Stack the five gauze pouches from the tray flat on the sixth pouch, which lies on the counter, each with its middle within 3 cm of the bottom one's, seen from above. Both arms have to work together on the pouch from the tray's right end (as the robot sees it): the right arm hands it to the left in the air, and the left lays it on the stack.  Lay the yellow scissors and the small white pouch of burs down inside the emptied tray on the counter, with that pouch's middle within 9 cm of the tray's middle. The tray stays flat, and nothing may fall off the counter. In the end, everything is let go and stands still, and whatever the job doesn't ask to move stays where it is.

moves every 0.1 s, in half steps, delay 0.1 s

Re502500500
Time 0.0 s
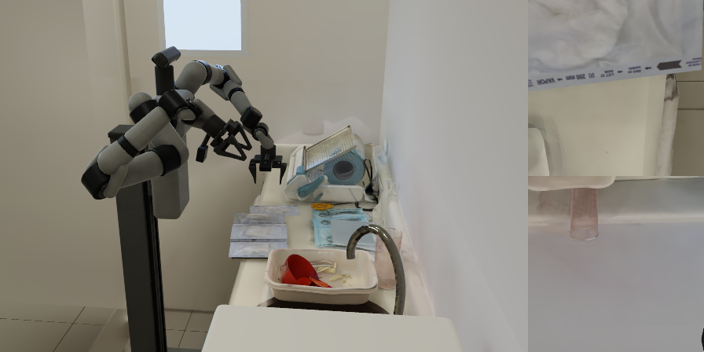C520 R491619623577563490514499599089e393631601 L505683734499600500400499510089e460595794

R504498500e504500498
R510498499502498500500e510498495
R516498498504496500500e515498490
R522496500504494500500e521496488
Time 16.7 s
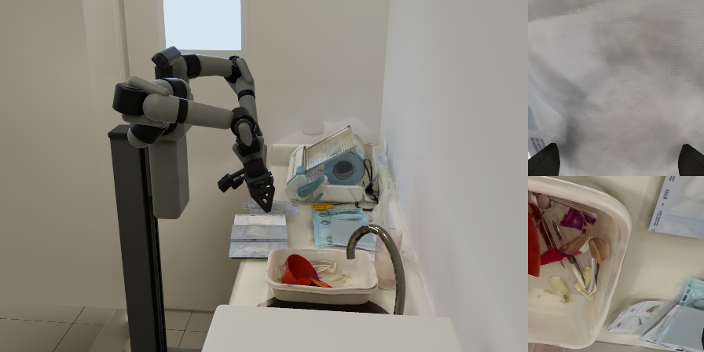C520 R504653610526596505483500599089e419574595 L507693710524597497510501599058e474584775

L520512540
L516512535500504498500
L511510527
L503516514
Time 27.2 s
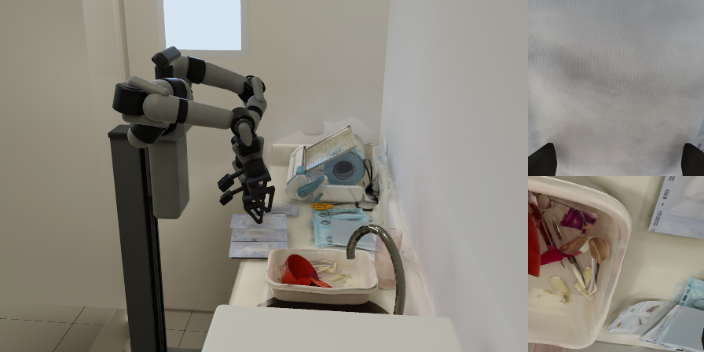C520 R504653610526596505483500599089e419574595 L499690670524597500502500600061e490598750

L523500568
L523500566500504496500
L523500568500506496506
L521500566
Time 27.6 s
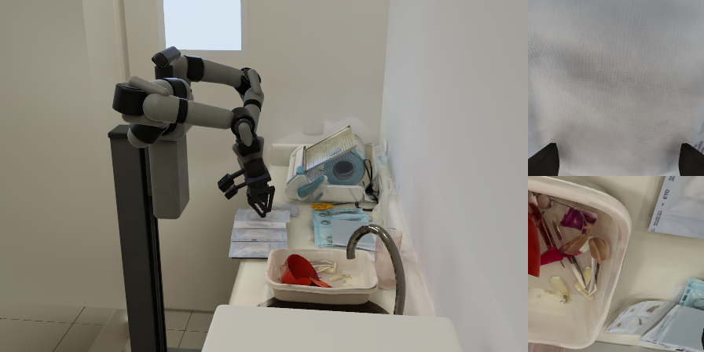C520 R504653610526596505483500599089e419574595 L503691684524597499505500600058e486592760

L523498566498504498500
L521498566498506498500
L521500568500504496500
L523500568500504496500
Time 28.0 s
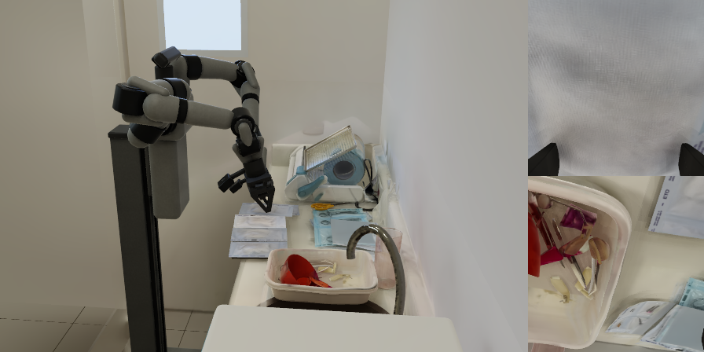C520 R504653610526596505483500599089e419574595 L506691697524597498508500600058e480587768

L523500568498506498500
L523500568
L523504566500504496500
L518506555
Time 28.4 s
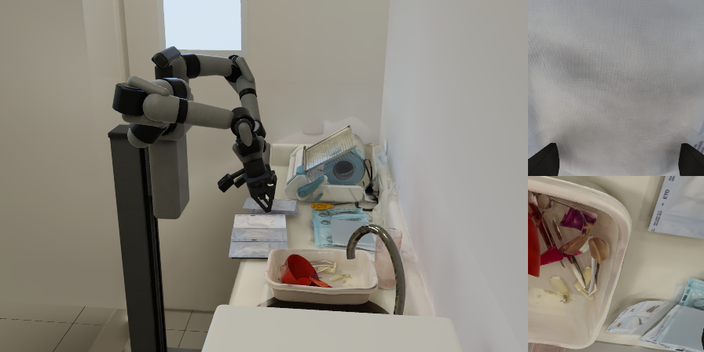C520 R504653610526596505483500599089e419574595 L509692710524597496511501599058e474583774

L515506549500504498500
L514504535
L512510521
L507518511
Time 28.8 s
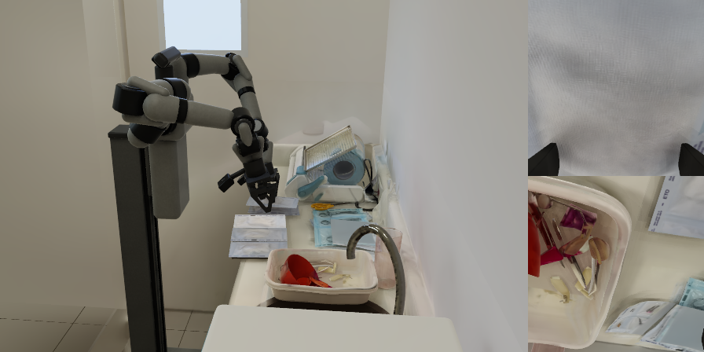C520 R504653610526596505483500599089e419574595 L512693719525597496513501599058e471582777

L503520508
L498520504
L500516500
L504512500
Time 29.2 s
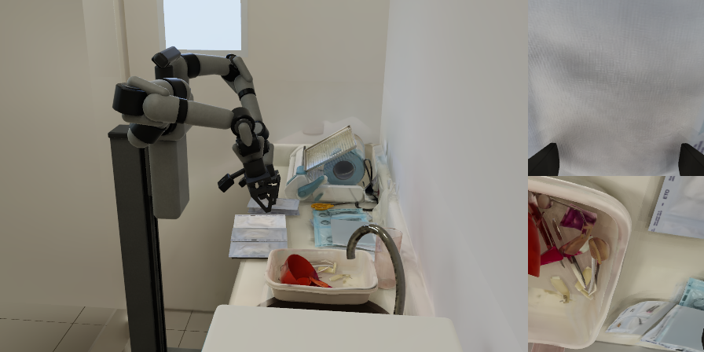C520 R504653610526596505483500599089e419574595 L512696721525597497513500599058e472583777

L502510500
L502510500
L502512498
L502514498
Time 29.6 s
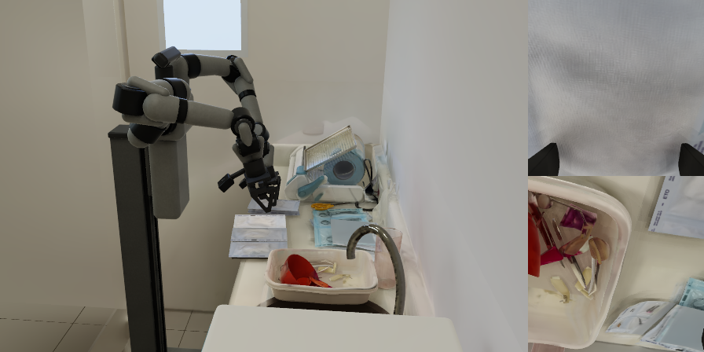C520 R504653610526596505483500599089e419574595 L513698722525597496513500599058e472584777

L502510496
L502504496
L502502496
hold
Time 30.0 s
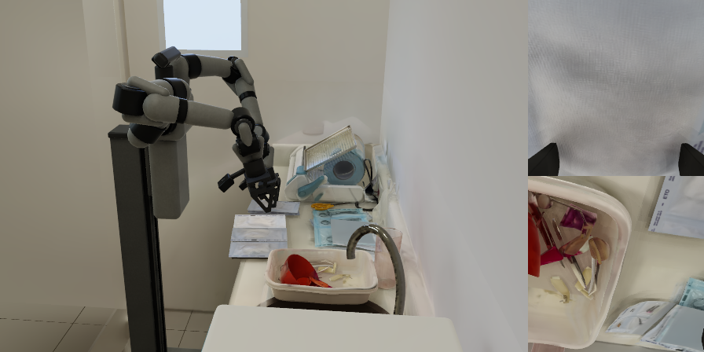C520 R504653610526596505483500599089e419574595 L512699722525597496513500599058e473585777

hold
hold
hold
hold
hold
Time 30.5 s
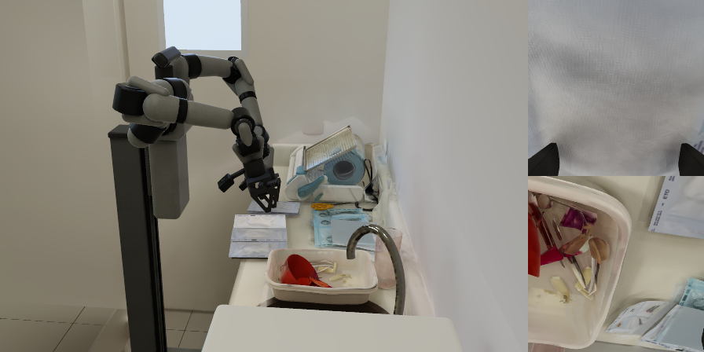C520 R504653610526596505483500599089e419574595 L513699721526597496514501599058e473585777

hold
L500500500500500500525
L500500502500500500525
L500500502500500500516
hold
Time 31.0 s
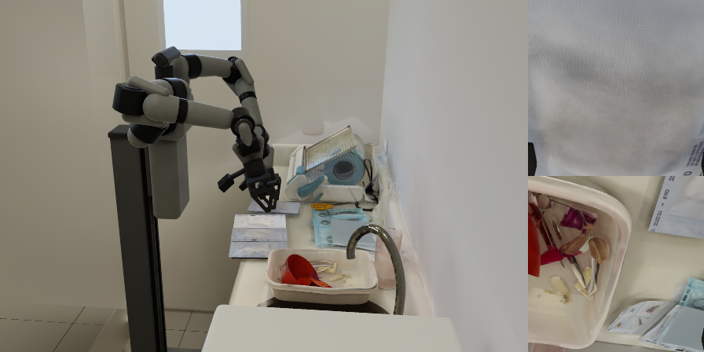C520 R504653610526596505483500599089e419574595 L513699721526597496514501599082e473585777

hold
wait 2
L500478500
L498458498
L487442473500498500500
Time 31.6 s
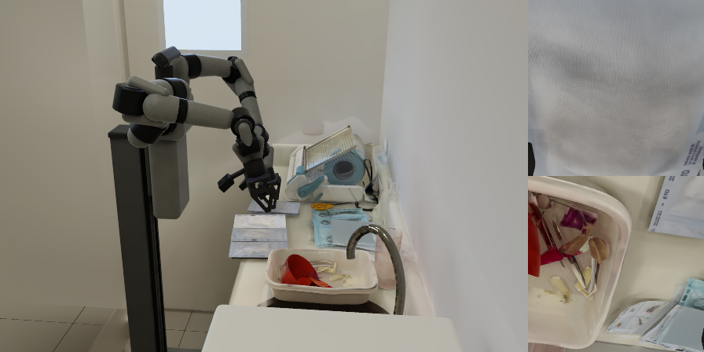C520 R504653610526596505483500599089e419574595 L512698721525597495514501599082e472585777

L479440448502494500500
L473466432500494500500
L480486426500494498500
L478502436500494500500
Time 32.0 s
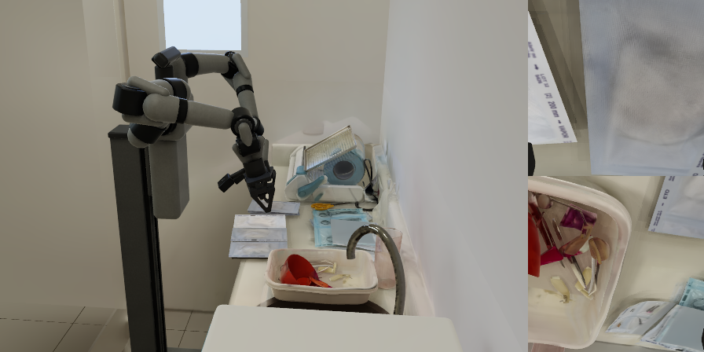C520 R504653610526596505483500599089e419574595 L508689712526597497510500599082e472581776

L471504435498494502500
L474504440500494502500
L479502446
L480500456500496502500
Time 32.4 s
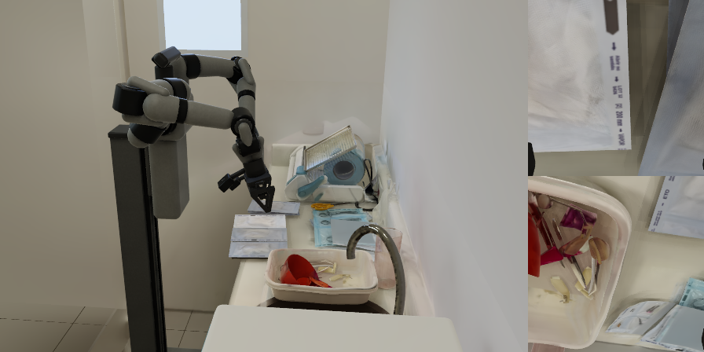C520 R504653610526596505483500599089e419574595 L504690701527596499506500600082e477585771

L485500473
L487500475
L490500479
L492498477500498502500
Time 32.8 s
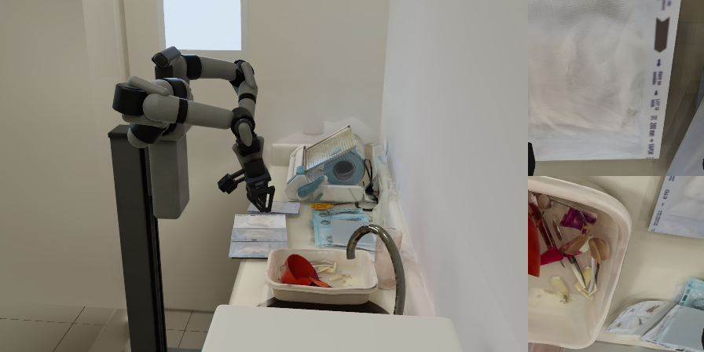C520 R504653610526596505483500599089e419574595 L502691696526596499505500600082e480588768

L492498483
L492498485
L493500487500498502500
L492498485
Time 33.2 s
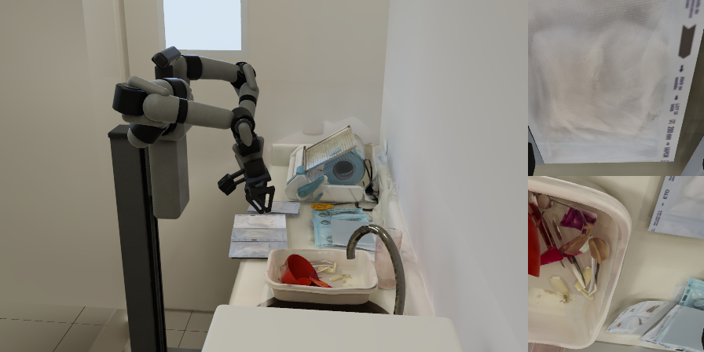C520 R504653610526596505483500599089e419574595 L501691693526597499504500600082e482589766

L492498485500496500500
L495498488
L493500493
L496498496
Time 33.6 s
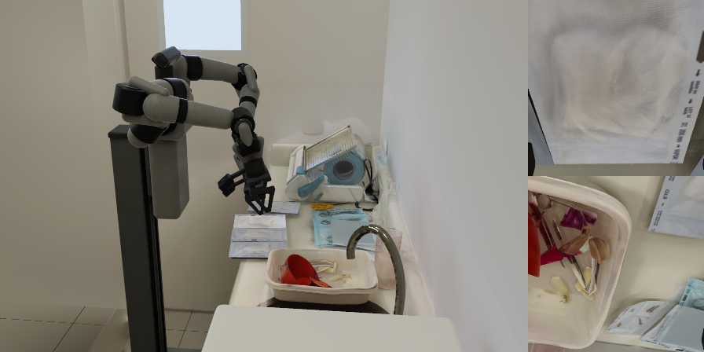C520 R504653610526596505483500599089e419574595 L500691691527596499503500600082e483590765

hold
hold
hold
hold
hold
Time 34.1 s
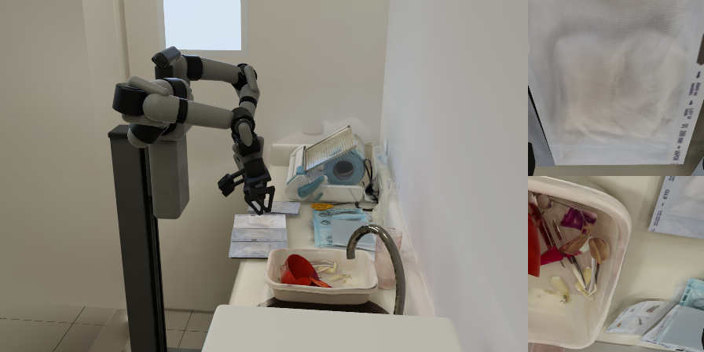C520 R504653610526596505483500599089e419574595 L500691691526596500503500600082e483590765

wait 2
L500510500
L500518500498500502500
L498532500
L500540502
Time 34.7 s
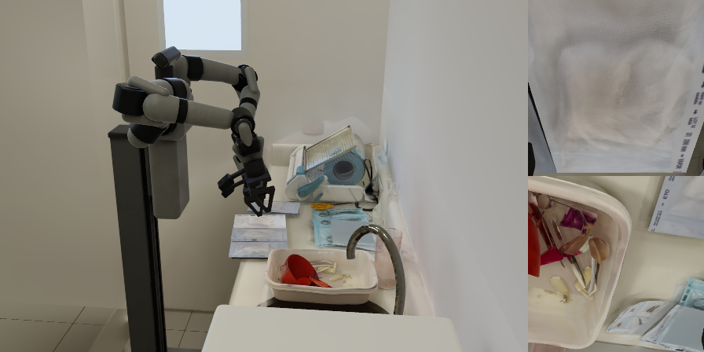C520 R504653610526596505483500599089e419574595 L499693690525597499502500600082e484592764

L500536498
L498534502
L500524500
L502516500
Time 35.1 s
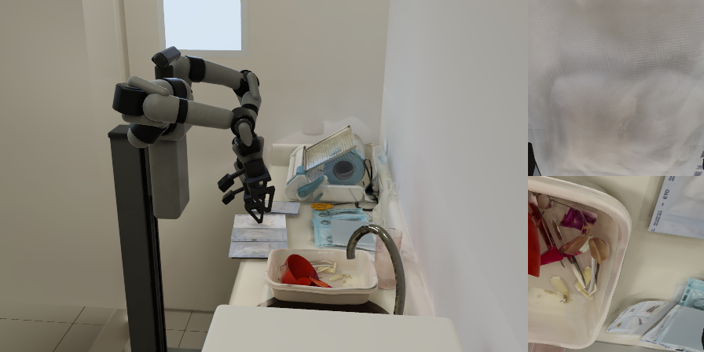C520 R504653610526596505483500599089e419574595 L500699690525597499501501600082e485596763

L500512502
L502510502
L502506502500500500495
L500504502500500500495
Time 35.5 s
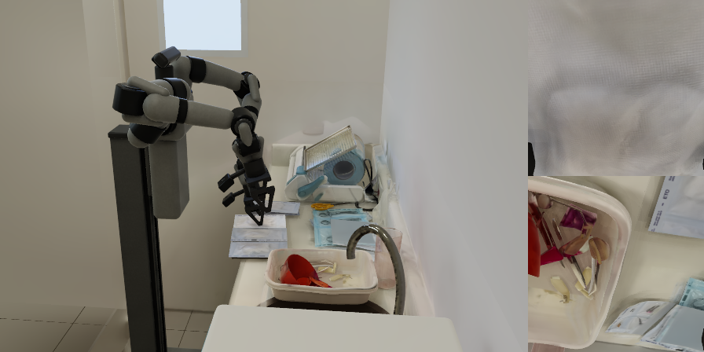C520 R504653610526596505483500599089e419574595 L500700689525597499501501600082e485597762

L500504502500500500491
L502502502500500498491
L502502502500500498491
L500502502500500500491
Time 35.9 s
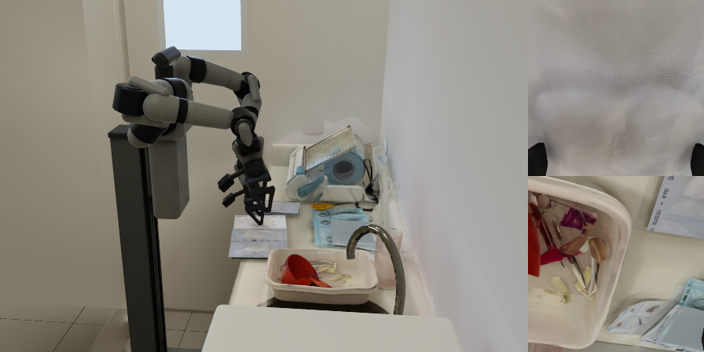C520 R504653610526596505483500599089e419574595 L500700689525597499501501600069e485598762

L500502502500502500491
L500502502500502500491
L500502502500500500495
L500502502500500500495
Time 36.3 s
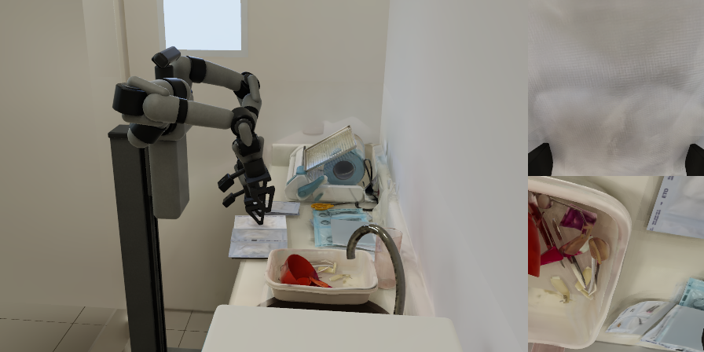C520 R504653610526596505483500599089e419574595 L500701689525597499501501600065e485598762

L500502502500500500495
L500502502500500500506
L500500502
hold
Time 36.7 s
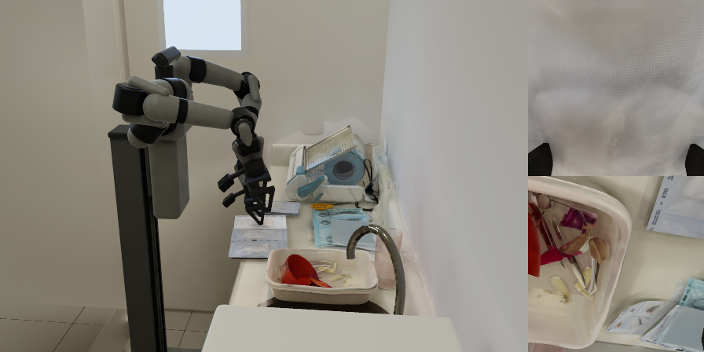C520 R504653610526596505483500599089e419574595 L500701689525597498501501600065e485597763

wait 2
L498490500
L498480500
L500458502
L504438498
L506456499
L512476497
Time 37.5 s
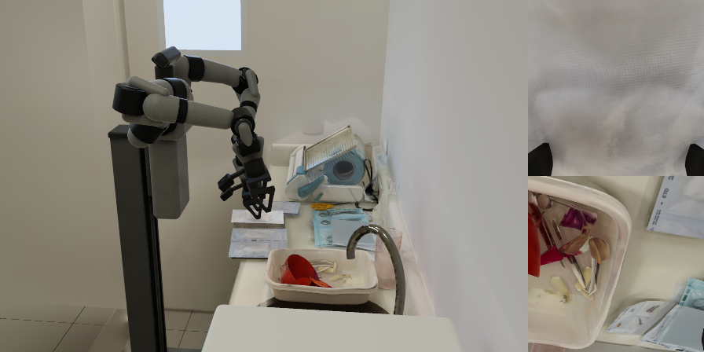C520 R504653610526596505483500599089e419574595 L498695690524597499502501600065e484593764

L504492500
L502494498
L502494498
L502494498
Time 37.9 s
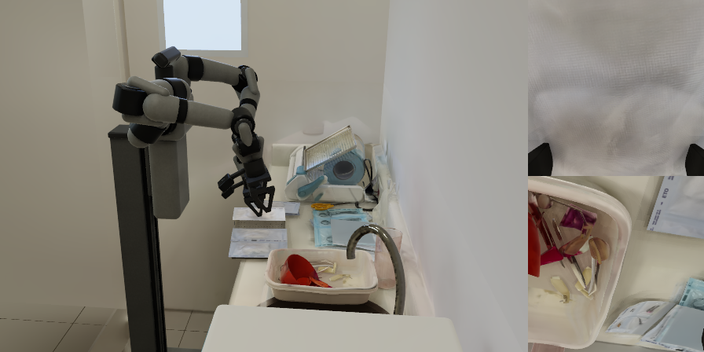C520 R504653610526596505483500599089e419574595 L499693690525597499502501600065e483592765

L502496498
hold
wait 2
L508492515500502500500
L515486533500504500500
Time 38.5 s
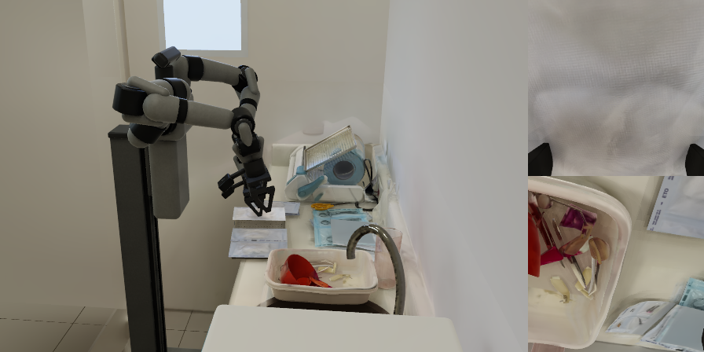C520 R504653610526596505483500599089e419574595 L499693691524597499502500600065e483591765

L525484554500506498500
L528484563500506498500
L528486560500506498500
L528492561500508498500
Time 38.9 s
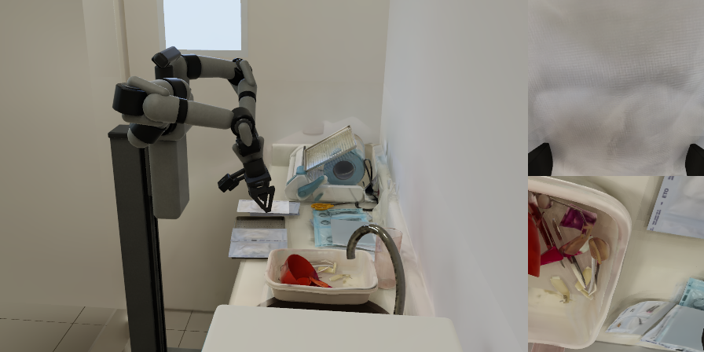C520 R504653610526596505483500599089e419574595 L503689700524597498506501600065e478586771

L529498569502508498500
L529500565502506498500
L525504554500506498500
L521510548500506498500
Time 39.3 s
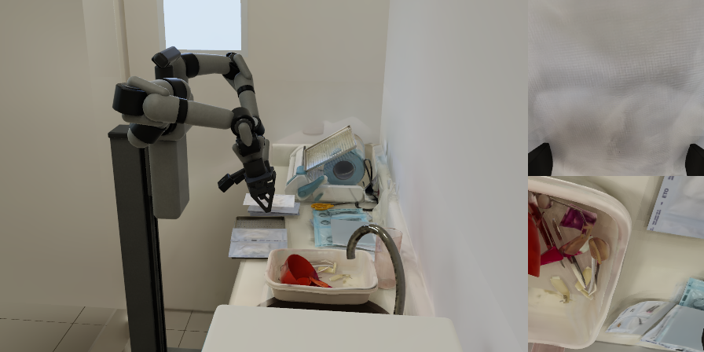C520 R504653610526596505483500599089e419574595 L509689711525597496511501599065e472581776

L517512545
L511510533502504500500
L506514518
L503520512
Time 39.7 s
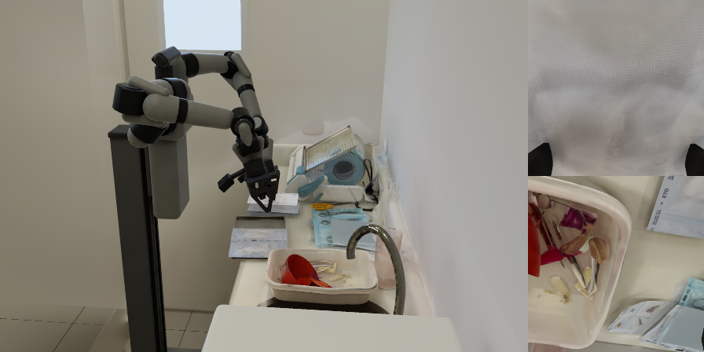C520 R504653610526596505483500599089e419574595 L512690718525597496513500599065e470581777

L501522508
L496522504
L496518502
L500516502
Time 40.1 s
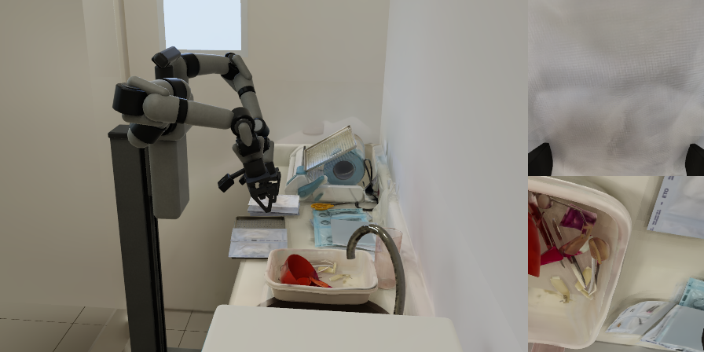C520 R504653610526596505483500599089e419574595 L513693720525597497513500599065e471582777

L500516502
L498516502
L498514500
L498510500
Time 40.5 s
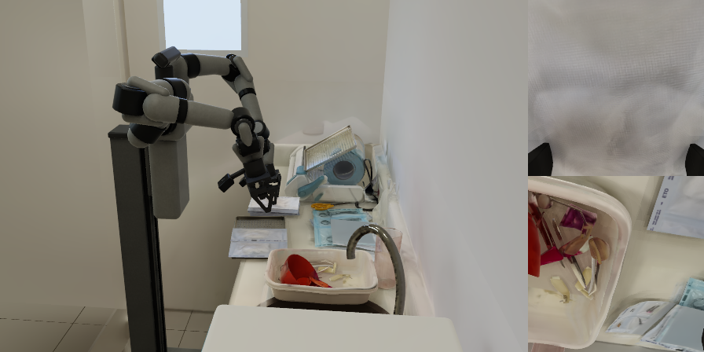C520 R504653610526596505483500599089e419574595 L513695720525597497513500599065e472583777

L498506500
L498506500
L498506500
L498504500
hold
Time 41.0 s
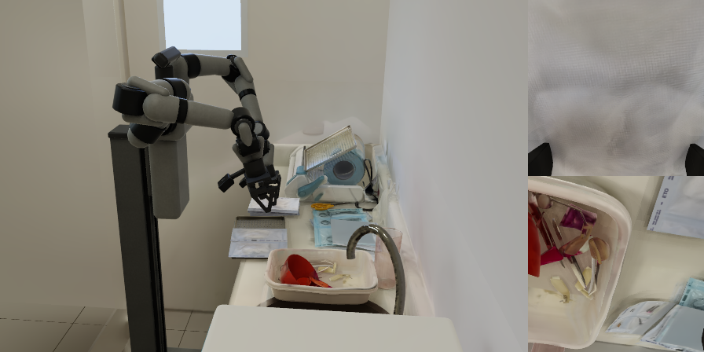C520 R504653610526596505483500599089e419574595 L513696720525597497513500599065e472584777

hold
hold
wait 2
L500500500500500500518
L500500500500500500518
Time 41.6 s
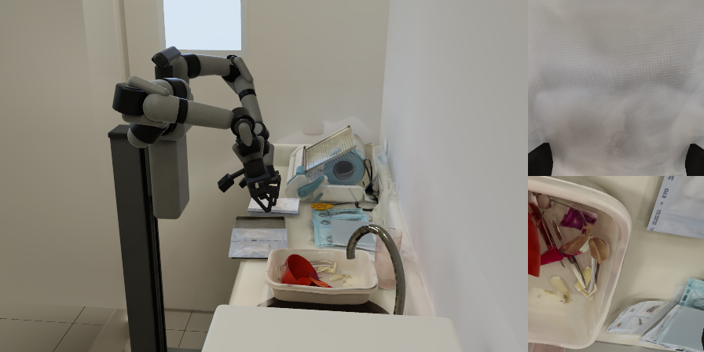C520 R504653610526596505483500599089e419574595 L512696720525597496514500599068e472584777

L500500500500500500512
hold
hold
hold
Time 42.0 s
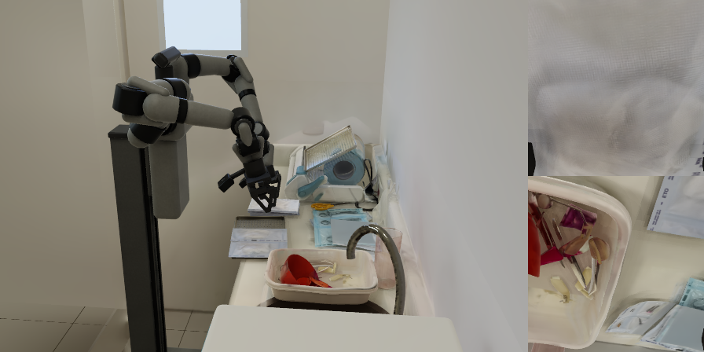C520 R504653610526596505483500599089e419574595 L512696720525597496514500599082e472583777

hold
L498478500
L498456498
L491444469
L486444439500496500500
L482468419498496500500
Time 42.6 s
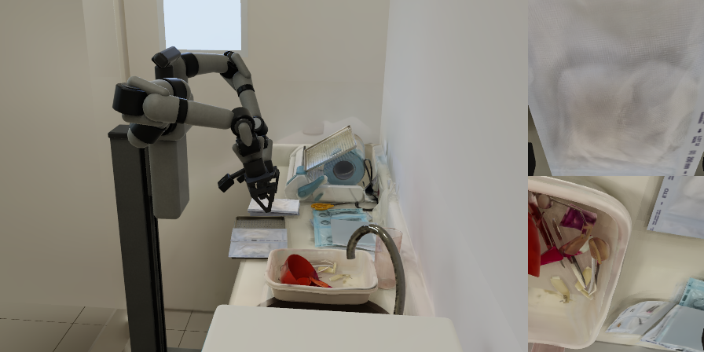C520 R504653610526596505483500599089e419574595 L510690717524597497513500599082e471581777

L488488421
L483504429502496500500
L479508426
L476506422498496502500
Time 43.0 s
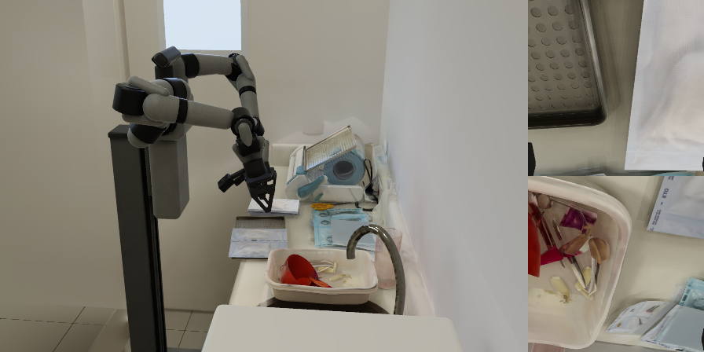C520 R504653610526596505483500599089e419574595 L508688703526596498510499599082e476583771

L478504424
L477504426500496502500
L478506424
L480506426500496502500
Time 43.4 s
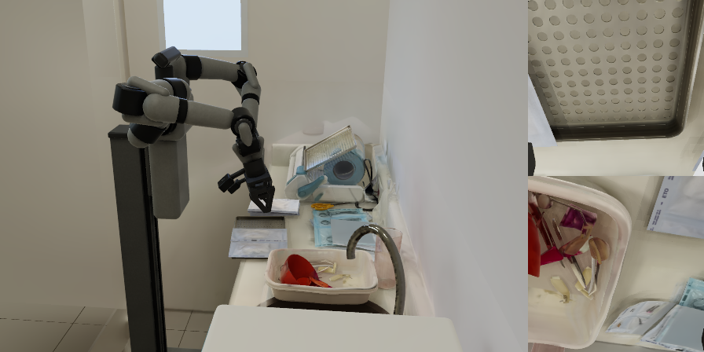C520 R504653610526596505483500599089e419574595 L504689688526596498508500600082e483589763

L481506428
L481504436500496502500
L482504445
L488502457
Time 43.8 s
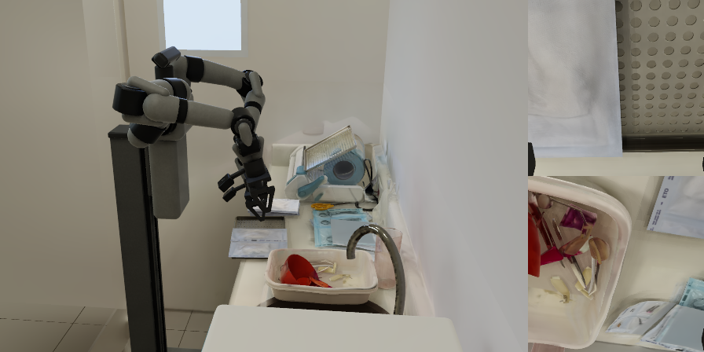C520 R504653610526596505483500599089e419574595 L501690674527596498506500600082e489595754

L491500471
L494500477
L494502480500496502500
L494500480
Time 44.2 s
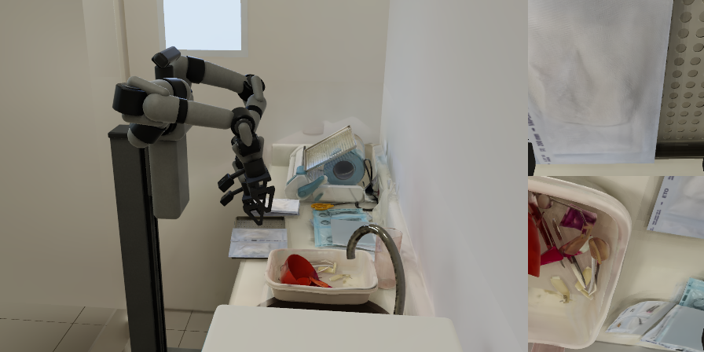C520 R504653610526596505483500599089e419574595 L500691668526596498505501600082e490598749

L494500484
L497498486
L497498488
L497498488
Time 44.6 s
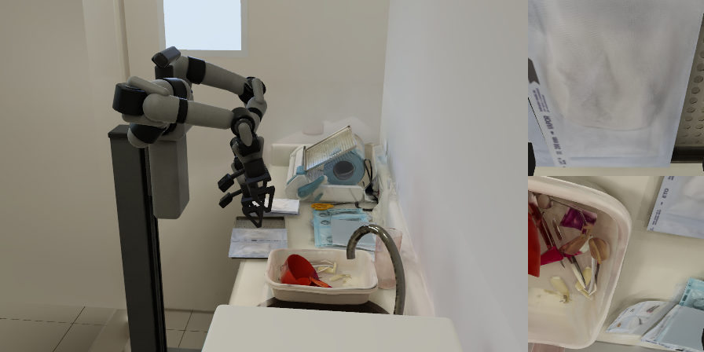C520 R504653610526596505483500599089e419574595 L499691665526596498505501600082e491599746

L495500490
L497498490502496502500
L497498494
L498498496
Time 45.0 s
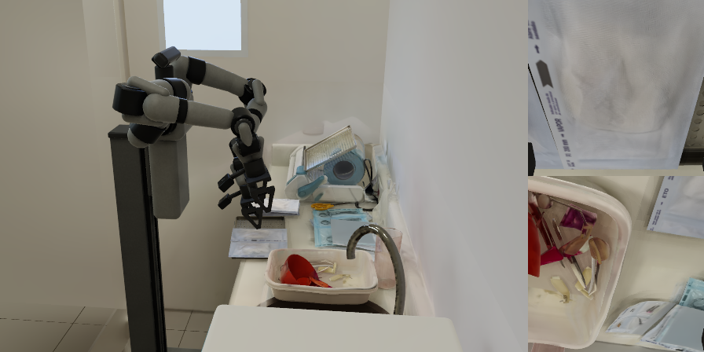C520 R504653610526596505483500599089e419574595 L499691663526596498504500600082e492600745

hold
hold
hold
L500508504
L502516502
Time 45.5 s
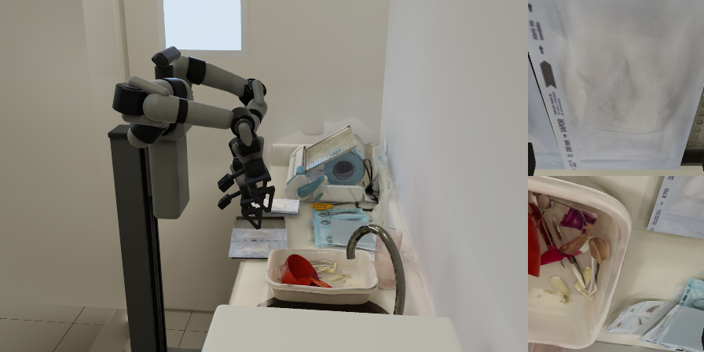C520 R504653610526596505483500599089e419574595 L499691663526597499503500600082e492601744

L502528502
L500534500500498502500
L498534500
L498530500
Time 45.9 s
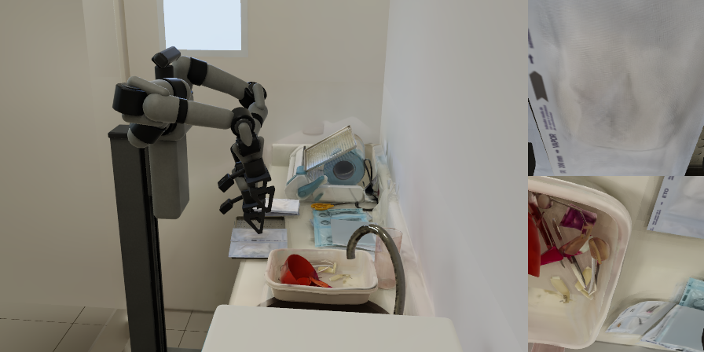C520 R504653610526596505483500599089e419574595 L500696663525597500501500600082e492603743

L498520498
L498516498
L500510498
L500508498
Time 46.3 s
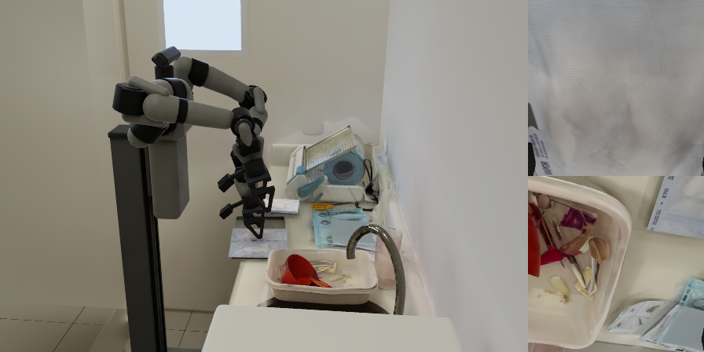C520 R504653610526596505483500599089e419574595 L499700663525597500501500600082e492606742

L500504500500502498495
L498502500500502498495
L498500498498500500491
L500500498498500500491
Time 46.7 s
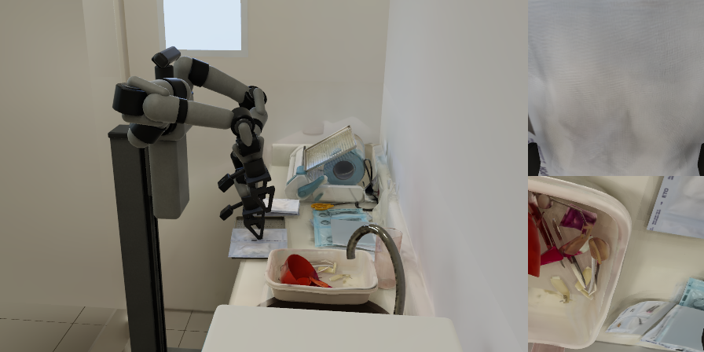C520 R504653610526596505483500599089e419574595 L500701663525597500501500600076e492607742

L500500500500502500491
L498500500500502500491
L500500500500500500491
L500500500500500500491
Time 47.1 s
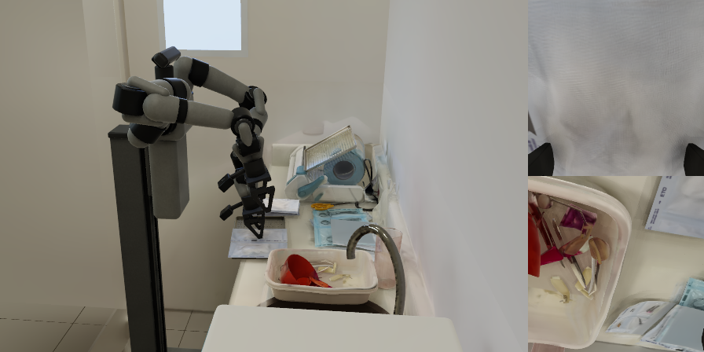C520 R504653610526596505483500599089e419574595 L500701663525597500501500600062e492607742

L500500500500500500491
L500500500500500500491
L500500500500500500495
L500500500500500500494
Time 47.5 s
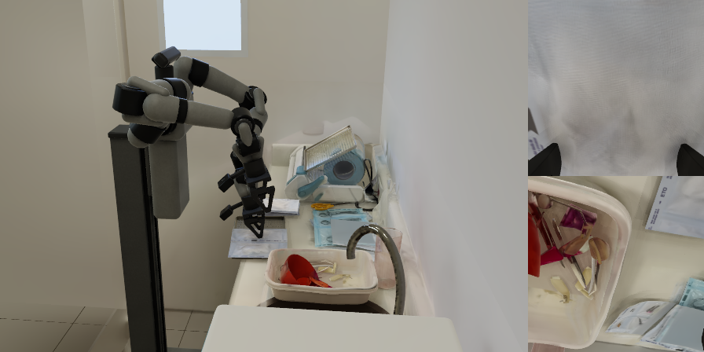C520 R504653610526596505483500599089e419574595 L500700663525597500501500600056e492607742

L500500500500500500495
L500500500500500500495
L500500500500500500506
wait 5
L500490500
L500480500
